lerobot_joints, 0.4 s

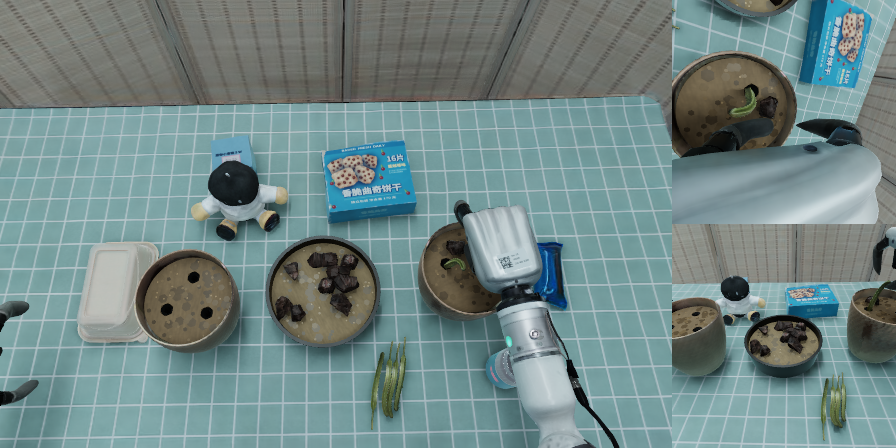R joints 16 -94 45 -106 -61 50 -67, 476 -218 185, 41 14 -90, 87 23 43, 24, tips 1 105 119, -9 129 143, -13 84 77, -31 89 70, -47 89 61. L joints -7 -65 -4 -90 87 83 7, 334 414 173, 46 -36 -81, 88 4 48, 96, tips -1 70 144, 10 156 152, 17 85 87, 30 82 75, 47 84 65. Camera 220 -23 861, 39 0 -92, -3 -100 -1
{"right_j1.pos": 16.0, "right_j2.pos": -94.4, "right_j3.pos": 45.3, "right_j4.pos": -106.3, "right_j5.pos": -61.1, "right_j6.pos": 49.5, "right_j7.pos": -66.6, "right_grip.pos": 23, "right_thumb_x.pos": 1.3, "right_thumb_y.pos": 104.8, "right_thumb_z.pos": 119.2, "right_index_x.pos": -8.6, "right_index_y.pos": 128.8, "right_index_z.pos": 142.7, "right_middle_x.pos": -13.0, "right_middle_y.pos": 83.7, "right_middle_z.pos": 76.8, "right_ring_x.pos": -31.0, "right_ring_y.pos": 89.0, "right_ring_z.pos": 70.1, "right_little_x.pos": -47.4, "right_little_y.pos": 88.6, "right_little_z.pos": 60.8, "left_j1.pos": -6.5, "left_j2.pos": -65.2, "left_j3.pos": -3.8, "left_j4.pos": -90.3, "left_j5.pos": 87.2, "left_j6.pos": 82.6, "left_j7.pos": 6.9, "left_grip.pos": 100, "left_thumb_x.pos": -0.6, "left_thumb_y.pos": 69.7, "left_thumb_z.pos": 144.3, "left_index_x.pos": 10.1, "left_index_y.pos": 156.3, "left_index_z.pos": 152.1, "left_middle_x.pos": 16.6, "left_middle_y.pos": 84.5, "left_middle_z.pos": 86.8, "left_ring_x.pos": 29.6, "left_ring_y.pos": 81.8, "left_ring_z.pos": 74.7, "left_little_x.pos": 47.0, "left_little_y.pos": 84.3, "left_little_z.pos": 65.4}

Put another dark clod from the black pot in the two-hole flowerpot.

{"right_j1.pos": 20.4, "right_j2.pos": -89.1, "right_j3.pos": 47.3, "right_j4.pos": -114.9, "right_j5.pos": -48.8, "right_j6.pos": 53.0, "right_j7.pos": -77.9, "right_grip.pos": 29, "right_thumb_x.pos": 1.4, "right_thumb_y.pos": 105.1, "right_thumb_z.pos": 118.6, "right_index_x.pos": -8.6, "right_index_y.pos": 128.0, "right_index_z.pos": 142.5, "right_middle_x.pos": -13.0, "right_middle_y.pos": 83.7, "right_middle_z.pos": 76.8, "right_ring_x.pos": -31.0, "right_ring_y.pos": 89.0, "right_ring_z.pos": 70.1, "right_little_x.pos": -47.3, "right_little_y.pos": 88.6, "right_little_z.pos": 60.8, "left_j1.pos": -6.5, "left_j2.pos": -65.2, "left_j3.pos": -3.8, "left_j4.pos": -90.3, "left_j5.pos": 87.2, "left_j6.pos": 82.6, "left_j7.pos": 6.9, "left_grip.pos": 99, "left_thumb_x.pos": -0.6, "left_thumb_y.pos": 69.6, "left_thumb_z.pos": 144.3, "left_index_x.pos": 10.1, "left_index_y.pos": 156.4, "left_index_z.pos": 152.1, "left_middle_x.pos": 16.6, "left_middle_y.pos": 84.5, "left_middle_z.pos": 86.8, "left_ring_x.pos": 29.6, "left_ring_y.pos": 81.8, "left_ring_z.pos": 74.7, "left_little_x.pos": 47.0, "left_little_y.pos": 84.3, "left_little_z.pos": 65.4}
